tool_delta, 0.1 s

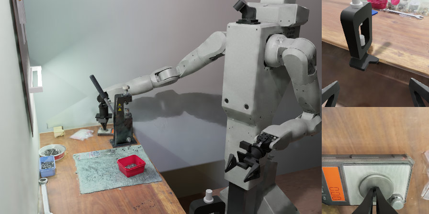R -363 847 1924, 0 100 0, -100 0 -2, 5. L 305 708 1139, -70 38 -61, -66 -2 75, 89. Base. Head -58 50. Camera 886, 0 34 94, 100 0 0

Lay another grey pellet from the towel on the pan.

R500500500500500500525 L500500500 B500500500
